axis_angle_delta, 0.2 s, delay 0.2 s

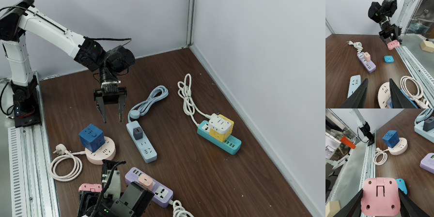R 157 -131 132, -26 84 -48, 84 -5 -54, 64. L 269 76 177, -18 -91 -36, -98 15 9, 45. Camera 185 -572 896, 24 64 -73, 94 -35 0

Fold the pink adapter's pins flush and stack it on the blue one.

right position: -0.1 -3.8 -2.4; rotation: -0.23 -0.97 0.12 23.0; gripper: 2.3
left position: 4.0 2.7 -5.8; rotation: 0.93 -0.04 0.36 23.5; gripper: 5.2
